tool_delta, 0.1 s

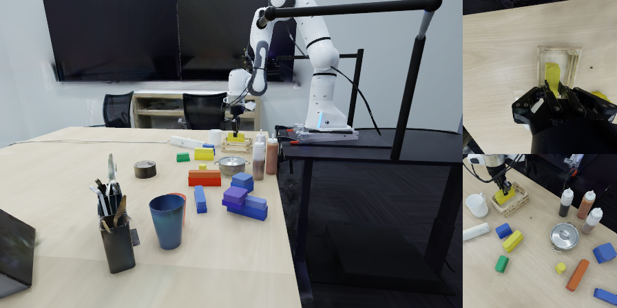R 26 343 1392, 0 100 -1, -22 -1 -98, 26. Camera 430, 0 31 95, 100 0 0

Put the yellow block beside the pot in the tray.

R488497529500500500474
